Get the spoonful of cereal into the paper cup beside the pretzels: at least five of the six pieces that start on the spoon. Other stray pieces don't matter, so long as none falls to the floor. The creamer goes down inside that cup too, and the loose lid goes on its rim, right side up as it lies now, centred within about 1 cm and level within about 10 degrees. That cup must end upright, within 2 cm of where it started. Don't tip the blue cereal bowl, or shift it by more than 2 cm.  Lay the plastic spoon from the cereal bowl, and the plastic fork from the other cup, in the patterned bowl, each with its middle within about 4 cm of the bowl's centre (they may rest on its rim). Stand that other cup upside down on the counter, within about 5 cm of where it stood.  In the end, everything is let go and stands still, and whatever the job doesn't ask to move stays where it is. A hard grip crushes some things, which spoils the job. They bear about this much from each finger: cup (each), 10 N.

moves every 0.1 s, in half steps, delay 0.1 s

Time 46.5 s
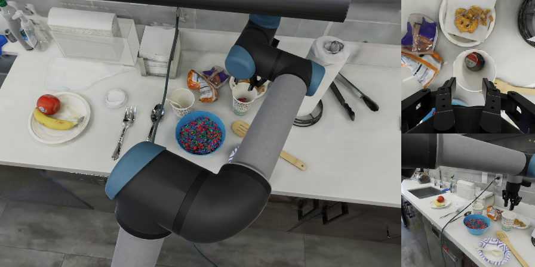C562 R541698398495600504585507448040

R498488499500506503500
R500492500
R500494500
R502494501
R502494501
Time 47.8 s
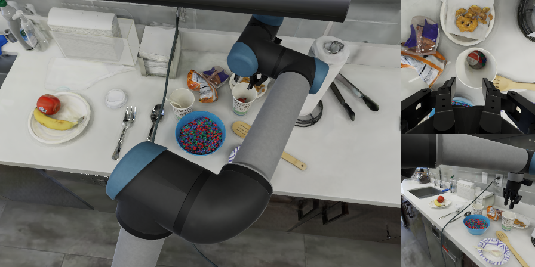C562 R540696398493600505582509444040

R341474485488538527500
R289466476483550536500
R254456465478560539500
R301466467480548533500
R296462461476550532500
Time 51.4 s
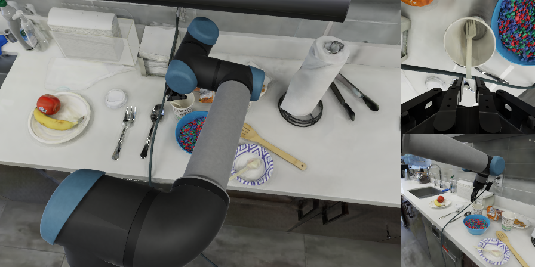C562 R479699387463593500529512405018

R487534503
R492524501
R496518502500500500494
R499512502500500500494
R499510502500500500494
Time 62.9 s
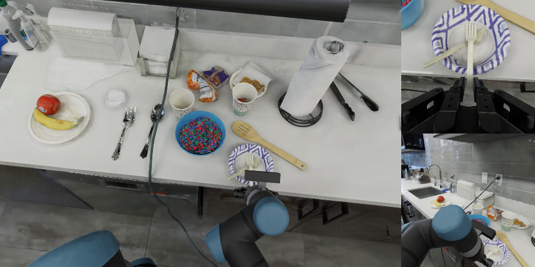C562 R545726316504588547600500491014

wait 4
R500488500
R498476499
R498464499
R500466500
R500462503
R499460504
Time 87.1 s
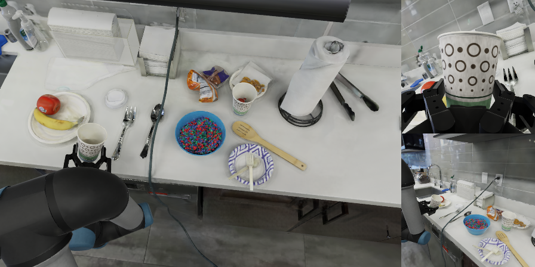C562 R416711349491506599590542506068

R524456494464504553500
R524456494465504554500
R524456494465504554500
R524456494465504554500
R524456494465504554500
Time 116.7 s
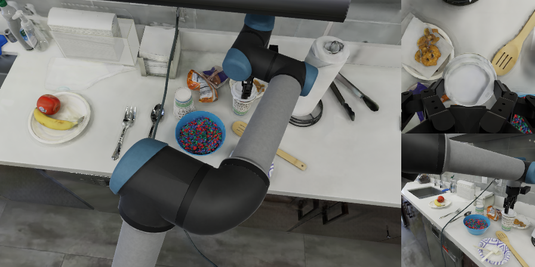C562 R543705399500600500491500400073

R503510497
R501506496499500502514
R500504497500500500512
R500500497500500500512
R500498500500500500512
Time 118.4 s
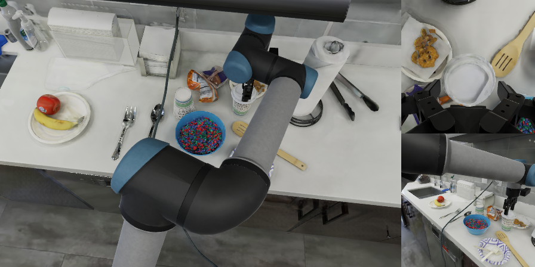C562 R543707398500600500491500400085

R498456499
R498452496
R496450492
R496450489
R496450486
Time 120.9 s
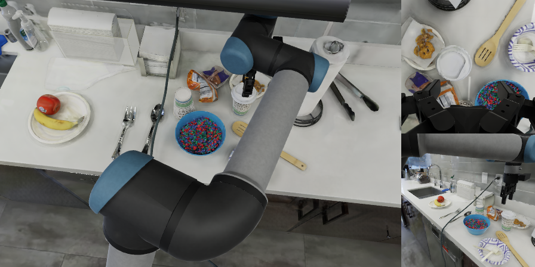C562 R540687389500600500491500400085

hold
hold
hold
hold
hold
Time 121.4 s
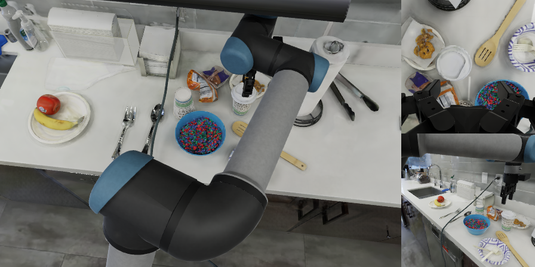C562 R540687389500600500491500400085

hold
hold
hold
hold
hold
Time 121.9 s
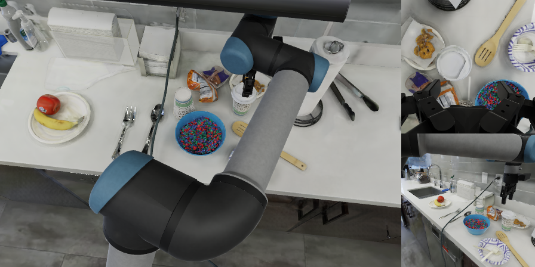C562 R540687389500600500491500400085

done
